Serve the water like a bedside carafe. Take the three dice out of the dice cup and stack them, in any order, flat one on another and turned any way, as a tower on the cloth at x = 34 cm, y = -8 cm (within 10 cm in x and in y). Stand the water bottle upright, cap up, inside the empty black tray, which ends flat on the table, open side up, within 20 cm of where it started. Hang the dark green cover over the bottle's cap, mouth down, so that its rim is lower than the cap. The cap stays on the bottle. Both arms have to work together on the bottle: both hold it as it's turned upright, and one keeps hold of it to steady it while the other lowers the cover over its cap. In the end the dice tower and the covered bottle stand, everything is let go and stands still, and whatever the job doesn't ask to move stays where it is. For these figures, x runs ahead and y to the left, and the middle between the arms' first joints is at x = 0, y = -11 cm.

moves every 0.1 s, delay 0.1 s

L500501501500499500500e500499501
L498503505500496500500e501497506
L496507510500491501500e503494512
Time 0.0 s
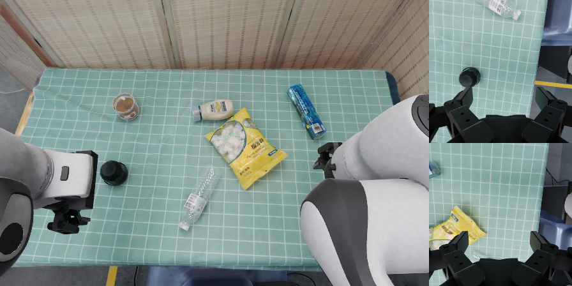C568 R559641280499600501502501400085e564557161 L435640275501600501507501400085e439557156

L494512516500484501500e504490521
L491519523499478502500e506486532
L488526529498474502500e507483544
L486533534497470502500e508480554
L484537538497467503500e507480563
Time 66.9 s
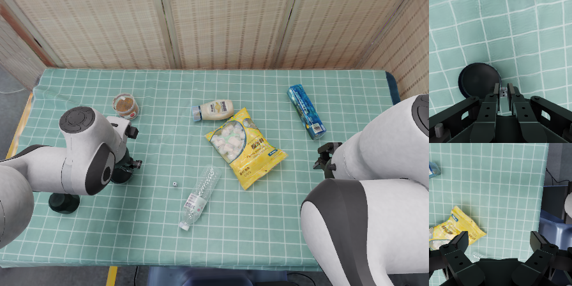C568 R559641280499600501502501400085e564557161 L435700309499600499597501477011e431556226

L545491477501492498490
L545490477502492499490
L545490478502492499490
L545490478502492499490
L543491479502493499490
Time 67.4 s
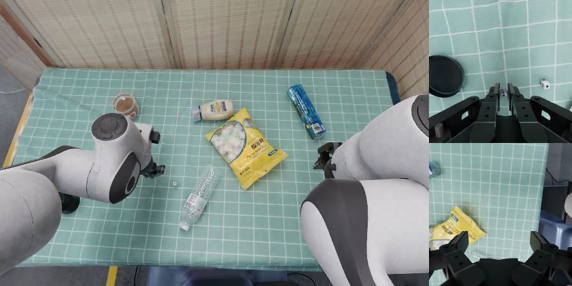C568 R559641280499600501502501400085e564557161 L452700304499600498599501485011e436555225

L531491482503494499490
L526494483503496499490
L522496485502497499490
L520497485502497499490
L519498487502498499490
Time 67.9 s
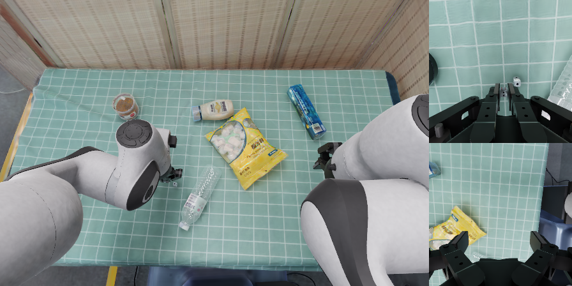C568 R559641280499600501502501400085e564557161 L463700301499600498600501490011e439555224

L514497489502498499490
L509500491
L506503492
L505506493
L505508493
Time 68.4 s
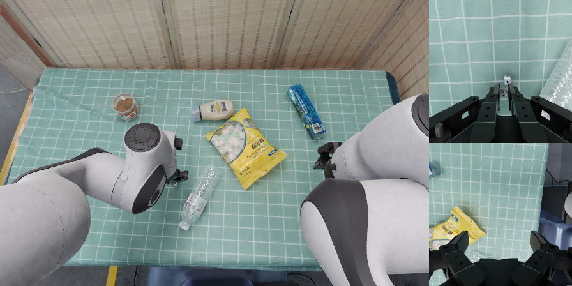C568 R559641280499600501502501400085e564557161 L467700299499600498600501492011e440555224

L506510494
L506511495
L505510496
L504508497
L503505497
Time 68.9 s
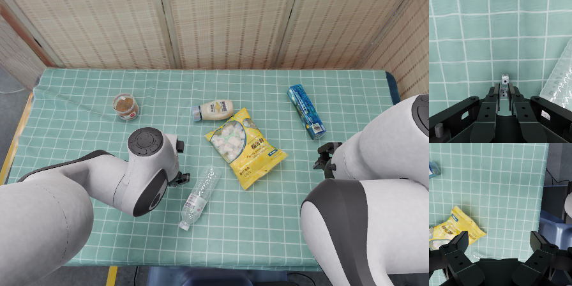C568 R559641280499600501502501400085e564557161 L468703298499600499600501492011e440555225

L503503498
L503502498
L503502498
L502502497
L501502497
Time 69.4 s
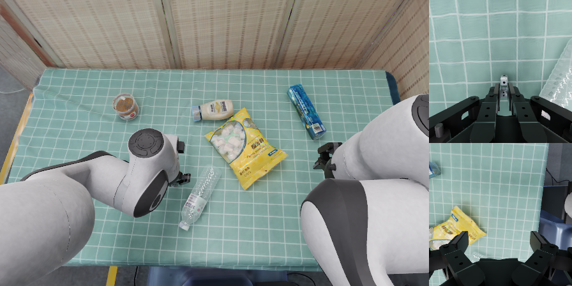C568 R559641280499600501502501400085e564557161 L468703298500600499600500492011e440556226

L500501498
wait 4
L500500502
L500500504
L501501506
L501502507
L502503508
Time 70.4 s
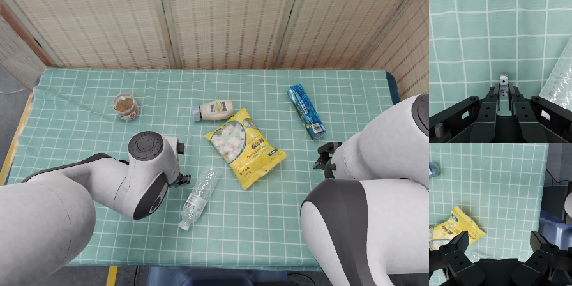C568 R559641280499600501502501400085e564557161 L468704298500600500600500492011e441556226

L502505509
L503506508
L503508507
L503506506
L502505506
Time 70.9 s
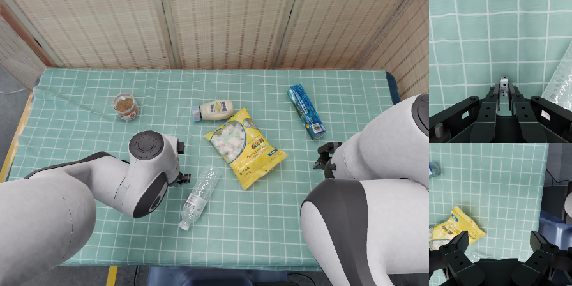C568 R559641280499600501502501400085e564557161 L468705299500600500600500492011e440556227

L502503506
L502501506
L502501505
L502501505
L502501504
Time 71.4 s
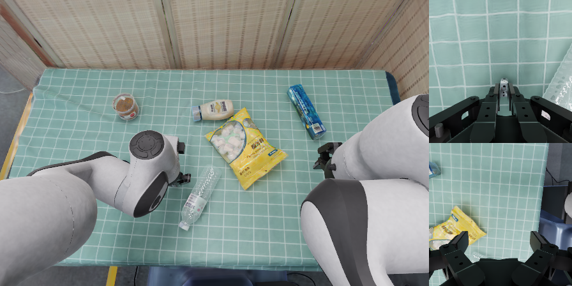C568 R559641280499600501502501400085e564557161 L468706299500600500600500492011e440557228

L501501503
hold
hold
hold
hold
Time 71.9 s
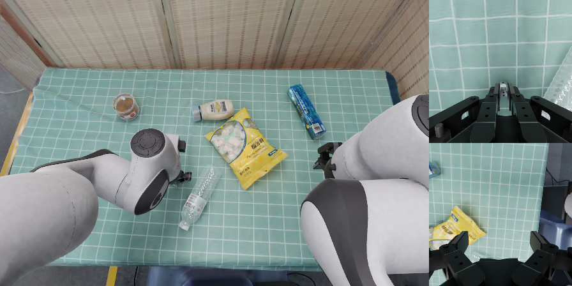C568 R559641280499600501502501400085e564557161 L469706300500600500600500492011e440558230

L499499499
L499499499
hold
hold
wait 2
L500499499500500500526
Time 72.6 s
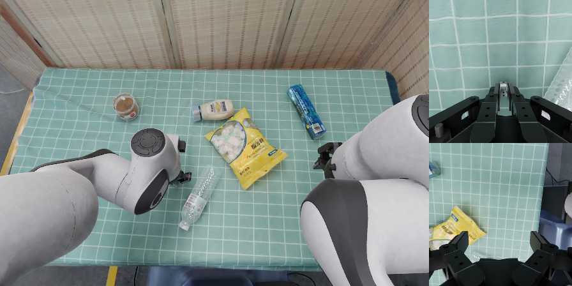C568 R559641280499600501502501400085e564557161 L469706300500600500600500492011e440558230

L500498499501500500526
L500498499501500500526
L500498499501500500516
L500494499
L499491499
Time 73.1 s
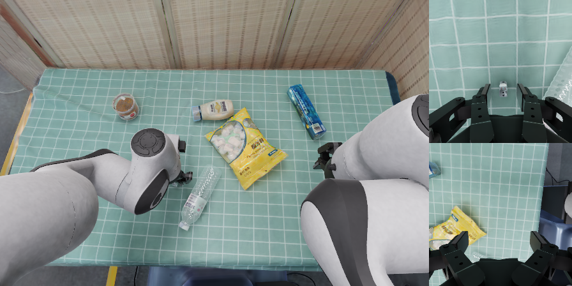C568 R559641280499600501502501400085e564557161 L469706300500600500600500492036e440557229

R491505502501496499500 L497479499
R483510505502492498500 L495468498
R471518508504487497500 L488459496
R464524511505484496500 L480454493
R460528512504482496500 L473459490503498492500
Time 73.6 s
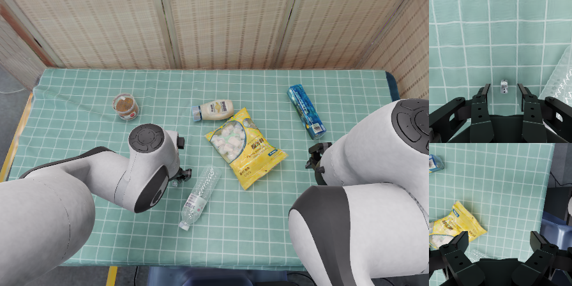C568 R554643281501600504509504400085e564557161 L468700301499600500600501493036e441555224

R459529512504481496500 L468466486505494486500
R460530514503481496500 L464474482507492482500
R460530515503481496500 L462478482509491481500
R460530515503481496500 L462479485511490481500
R460530515504481496500 L463478487512489481500
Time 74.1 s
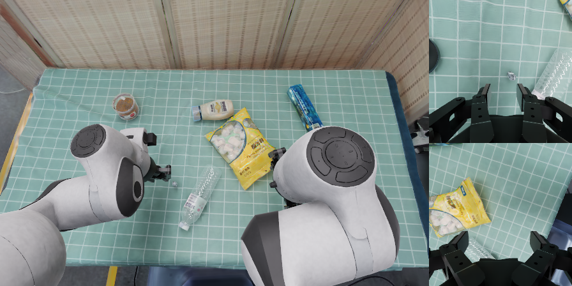C568 R539652284504599512531510405085e565555166 L459689299519598506598480503036e442550209

R460531515504481495500 L464477488512489481500
R461531515504481495500 L468476487511489480500
R461531515503480494500 L471475487511489479500
R460531515503480495500 L473474488511489479500
R460531516503480495500 L473474488512489479500
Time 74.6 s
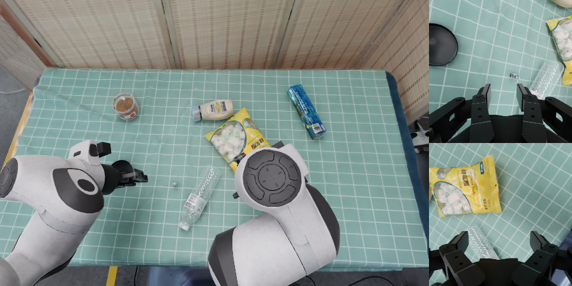C568 R524661287506598520552514415085e563552175 L446682296541589522588455515036e440549199

R458530517503481495500 L472474489512488479500
R457529517503481495500 L471475489513488478500
R455529518503481496500 L470475490513487478500
R456531518503483496500 L470475491513487479500
R458534519503484496500 L471475492514487479500
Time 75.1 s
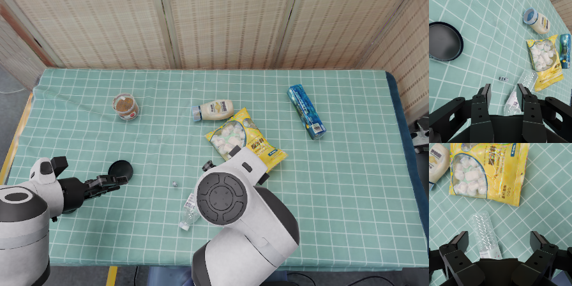C568 R509670290506596528572515433085e557549188 L436675292559572537570431521036e437548193

R463538518503485497500 L472474493514486480500
R468540516502486498500 L474476494514487481500
R475535513501489500500 L479481496512489486500
R482532510500491500500 L481483498511489487500
R487527509500493500500 L482485499510490488500
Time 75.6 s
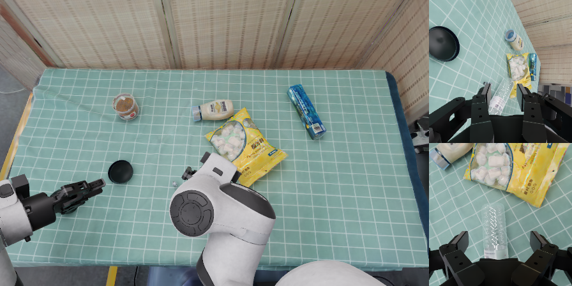C568 R499681293506594535585513449085e552549204 L426667288568551552547415522036e434548190

R490524507500494500500 L483487500510490489500
R491520506500495501500 L484491501509491492500
R491514505500497502500 L485495501509492493500
R492509505 L487497502508493494500
R493506506 L487498502508493494500
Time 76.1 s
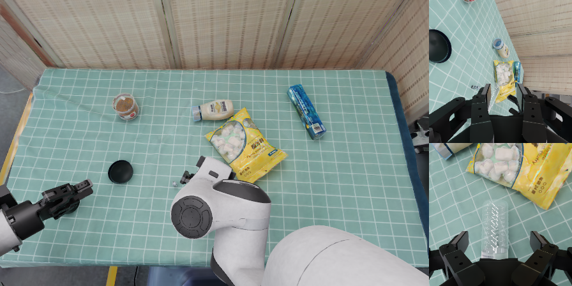C568 R497687294505593536589512456085e551551213 L422662287570539560534408520036e432549189

R494505506 L486499503507492494500
R495505505 L486499503507492495500
R495505505 L486499504507493495500
R496506504 L488500504507494497500
R496505503 L490501505506495499500
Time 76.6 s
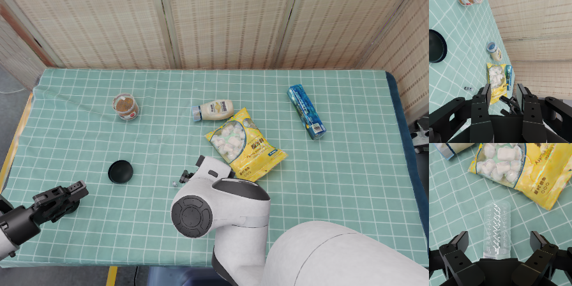C568 R497688295504593537589514456085e551551215 L420660286570532564526405519036e431549190

R497503501 L491502506506495500500
R498501500 L492502507506496501500
L492502507506496501500
R501498499 L492503506506496501500
R501498499 L494503505505497501500
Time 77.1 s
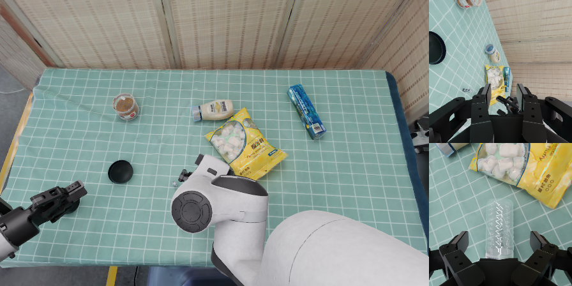C568 R495689295503593535589514456085e551552218 L418660286569530566525405517036e430549191

R502498499 L496503503503498501500
R502498499 L499502502
R502498499
R502498499 L501498502
R502498499 L501498501
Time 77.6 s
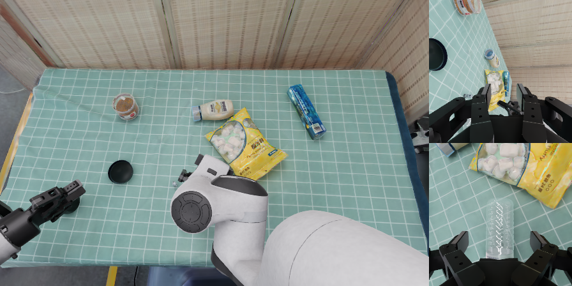C568 R495689295503593536589514456085e551552218 L417661287567528569525404515036e429549193

R502498499
R502498499
R502498499
R502498499
R500505500
R499513500
R497522501
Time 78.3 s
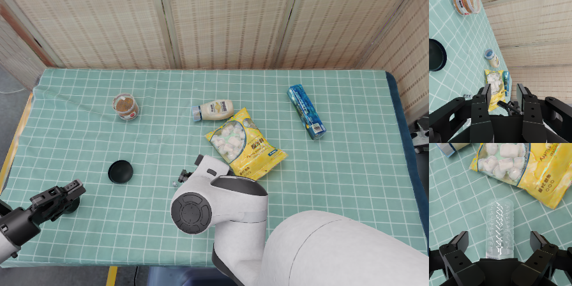C568 R495689295503593537589514456085e551552218 L417661287567528569525404515036e429549193

R496531502
R494539503496500500500
R492542506496500500500
R491536507496500500500
R490534507496501500500
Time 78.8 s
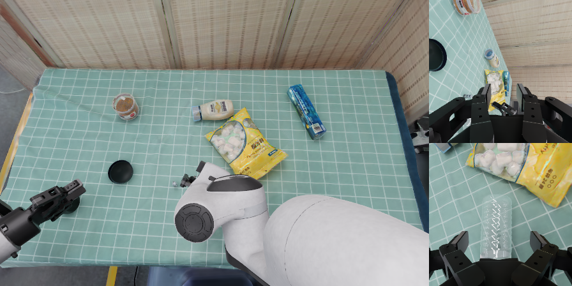C568 R496696294503592538589515457085e551554224 L417661287567528569525404515036e429549193

R490530507497501500500
R491528507
R492525507
R493523506
R494522506
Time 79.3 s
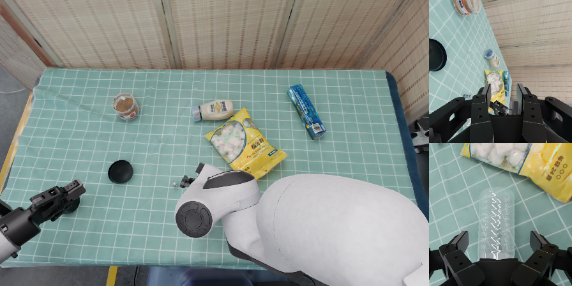C568 R494703295502593537589515456085e550558233 L417661287567528569525404515036e429549193

R494521506
R494521506
R494522506
R494520505
R495517505
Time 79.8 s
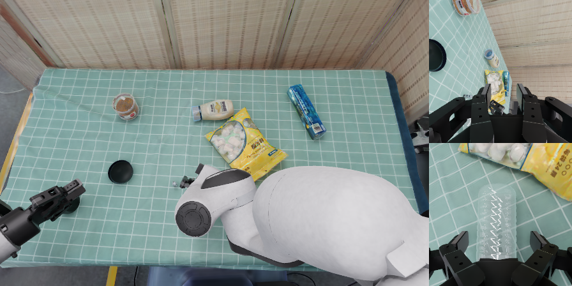C568 R494706295502593537589515456085e549559236 L417660287567528569525404514036e429549193

R495515505
R496513505
R496512505
R496512505
R496511504
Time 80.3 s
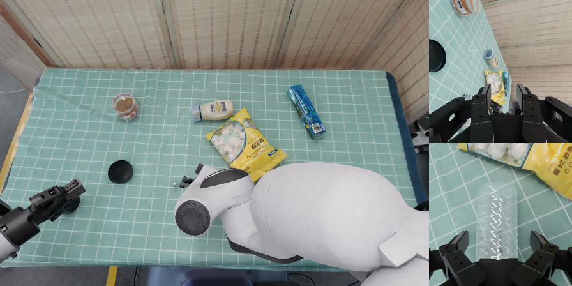C568 R493708295502593537589515456085e549561238 L417660287567528569525404515036e429549192

R497509502
R498505501
hold
R501498501
R501496500
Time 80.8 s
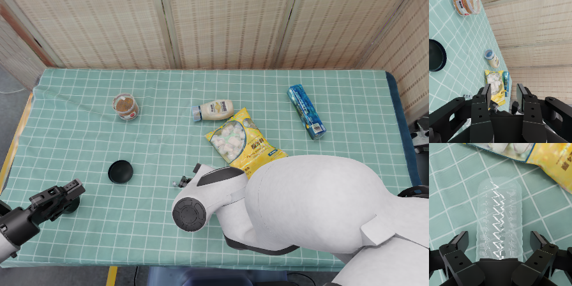C568 R492711296503594535589514456085e547563242 L417660287567528569525404515036e429549192

R501496500
R502496499
R501496499
R501496499
R502496499
R502496499
R502496499
R502496499500500500460 L500500500500500500540
R502497499500500500460 L500500500500500500540
R502498498500500499460 L500500500500500500540
R502499497500500499460 L500500500500500500536
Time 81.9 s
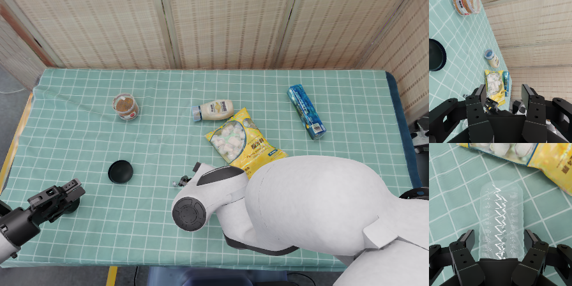C568 R492710297503593536589514456062e548563241 L417660287567528569525404515055e430549192

R501500497499500500460 L500500500500500500524
R501500498499500500460 L500500500500500500512
R501500498499500500460
R501500498499500500460
R501498498
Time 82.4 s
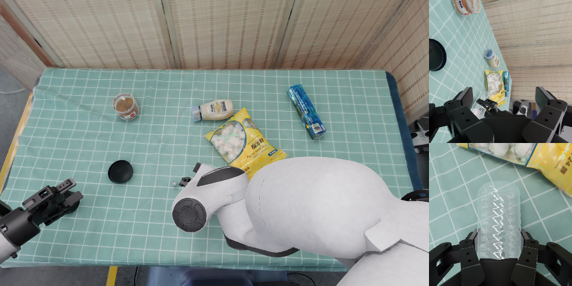C568 R492710297503593536589514456052e548562240 L417660287567528569525404515085e430549192

R501495498
R500485498
R500476499
R498462502501498500490
R498450504502497501490
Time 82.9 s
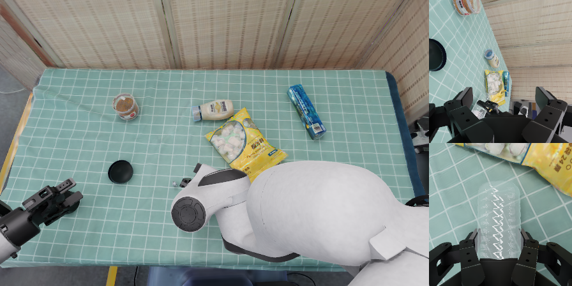C568 R493708295504594534588512455051e548561238 L417660287567528569525404515085e430549192

R496443506503490501490
R496441506503484501490
R495446506503479501490
R493452506503476501490
R490458507503474501490
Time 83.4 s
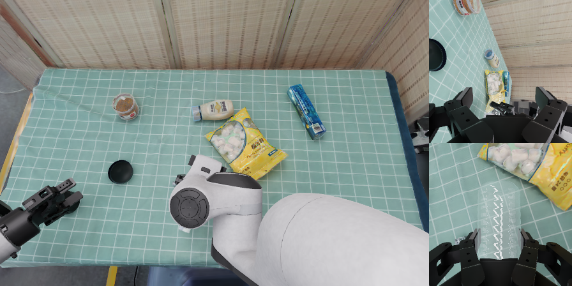C568 R492692295499594533594512469051e551553223 L417660287567528569525404515085e430549192

R486462508503473501490
R482464509503472502490
R478465510503472502490
R473467510504472502490
R468469510504472502490
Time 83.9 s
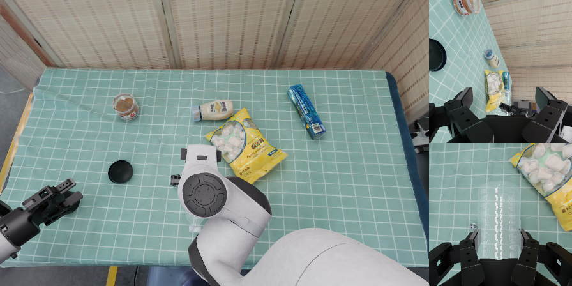C568 R488681296487595530599513502051e551551212 L417660287567528569525404515085e430549192

R466472512504473504490
R464474515503473506490
R462477518501475510490
R459480519498477513490
R456484519495481517490
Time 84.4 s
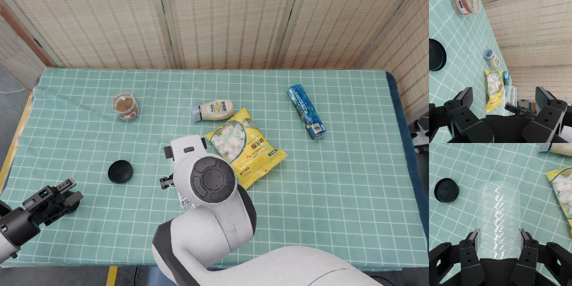C568 R479674297472593524592519534051e550550209 L417660287567528569525404515085e430549192

R452488520493485520490
R449492523491491523490
R448495525489495524490
R448497527489497525490
R449497528488498526490
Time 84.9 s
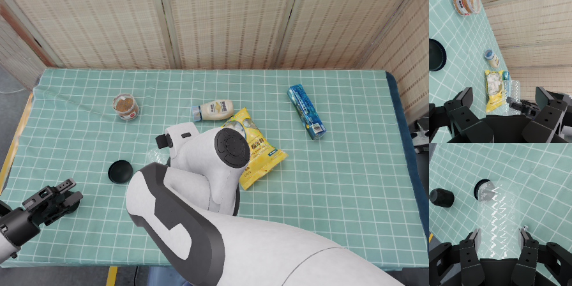C568 R466671297448585508579544543051e549551214 L417660287567528569525404515085e430549192

R450496529488499526490
R451495529488500526490
R450494529489500527490
R450493528489500527490
R450493528489500527490
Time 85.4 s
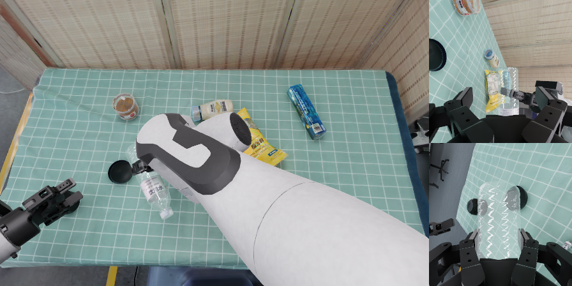C568 R452670300426567495562571533051e547556227 L417660287567528569525404515085e430549192

R450493528488500527490
R451493528488501528490
R451493528488501528490
R452493528488501528490
R452493528488501528490
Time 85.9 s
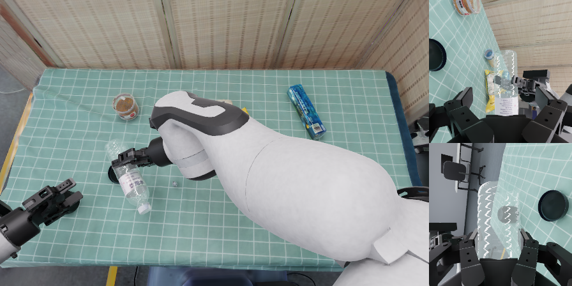C568 R438668303410541485538590519051e545564242 L417660287567528569525404515085e430549192

R453492529488502528490
R454492529488502529490
R460492528490502526490 L506503506
R466493527491502522490 L513505512
R477494525495502516490 L520508519
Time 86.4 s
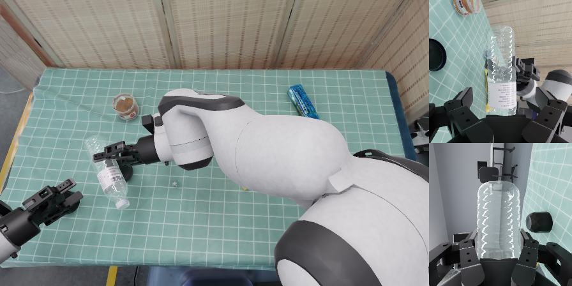C568 R424667305403513481512599504051e544576255 L418660287567529569525404515085e430549192

R485493522497502511490 L524510525
R490491519499502508490 L522511524
R493490516499502507490 L518512522
R494490514499502507490 L513513520
R494491513499502506490 L510514518
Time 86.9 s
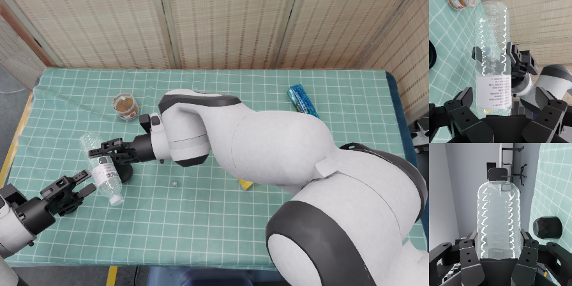C568 R420668308402505481505600500051e543582260 L425661293568529568526405515085e431549194

R495494512499502505490 L508515517
R497498509500501504490 L507515516
R498501505 L506516515
R499502502 L506516516
L506516516
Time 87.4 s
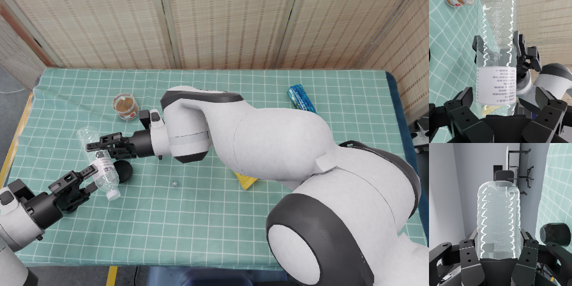C568 R419666311402500483500600500051e543584262 L429662296568529568525404516085e431549195

R499499498 L505515516
R499498497 L503514515
R500498497 L501513513
R501499497 L500512513
R501500498 L499512513
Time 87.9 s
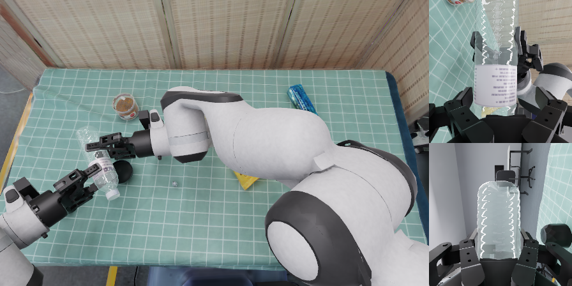C568 R418666311402499482499600499051e543585263 L430663297567529568524404517085e431549197

R502500499 L499512513
R502500499 L499512511
R502500499 L500512507
R502500499 L500511503
R502500499 L500507500
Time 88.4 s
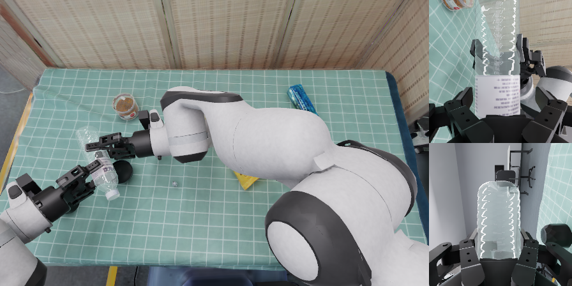C568 R418666311402499482499600500051e543585263 L430665300566529569526405515085e429549200

R502500499 L500502498
R502500499 L500498498
R502501499 L500496498
R502501498 L499495498
R501501498 L499496498
